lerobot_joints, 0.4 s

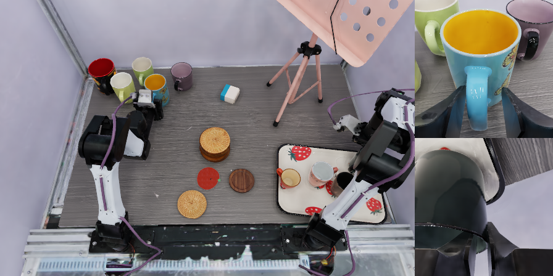R joints -33 109 84 -64 5 -94, 273 -541 74, -4 -8 -100, 88 -48 0, 12. L joints -8 123 45 78 0 0, 511 233 74, 99 -14 -1, -14 -99 1, 43. Camera -172 10 951, 50 2 -86, -1 -100 -2
{"right_j1.pos": -33.4, "right_j2.pos": 108.6, "right_j3.pos": 83.6, "right_j4.pos": -64.4, "right_j5.pos": 5.4, "right_j6.pos": -94.0, "right_grip.pos": 13, "left_j1.pos": -8.0, "left_j2.pos": 122.6, "left_j3.pos": 44.7, "left_j4.pos": 77.7, "left_j5.pos": -0.1, "left_j6.pos": 0.3, "left_grip.pos": 49}

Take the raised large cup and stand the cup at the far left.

{"right_j1.pos": -33.2, "right_j2.pos": 108.6, "right_j3.pos": 90.1, "right_j4.pos": -70.7, "right_j5.pos": 6.0, "right_j6.pos": -93.9, "right_grip.pos": 0, "left_j1.pos": -9.7, "left_j2.pos": 111.4, "left_j3.pos": 29.6, "left_j4.pos": 77.8, "left_j5.pos": 2.2, "left_j6.pos": 1.8, "left_grip.pos": 48}
